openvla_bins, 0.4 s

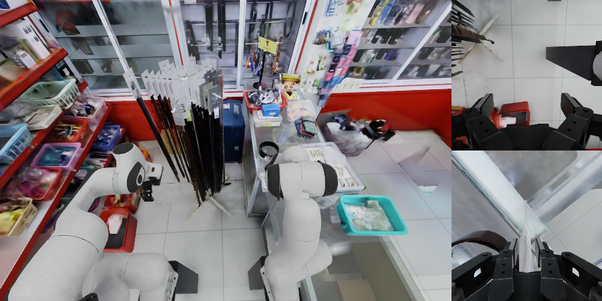R 384 223 1208, 1 63 78, -60 62 -50, 24. L -356 202 884, 3 64 76, 4 76 -64, 85. Camera 1125, -1 -62 -78

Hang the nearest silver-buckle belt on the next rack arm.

128 128 128 128 129 129 0 128 128 128 128 128 128 255
